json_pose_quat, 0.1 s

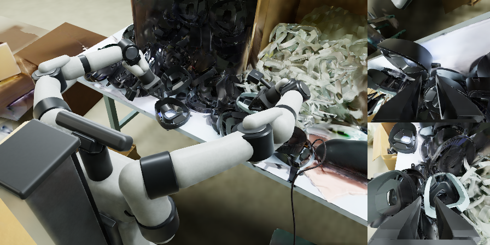R 544 -212 116, 10 62 -78, 99 -11 4, 30. L 492 152 59, 20 -38 -90, 52 82 -23, 31. Camera -304 -370 843, 63 33 -70, 46 -89 0
{"right": {"position": [0.544, -0.212, 0.116], "rotation": [0.207, -0.698, -0.635, -0.260], "gripper": 0.030}, "left": {"position": [0.492, 0.152, 0.059], "rotation": [0.152, 0.250, 0.942, -0.163], "gripper": 0.031}}

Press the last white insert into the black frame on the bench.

{"right": {"position": [0.544, -0.208, 0.110], "rotation": [0.206, -0.698, -0.636, -0.259]}, "left": {"position": [0.492, 0.150, 0.053], "rotation": [0.149, 0.249, 0.943, -0.161], "gripper": 0.032}}
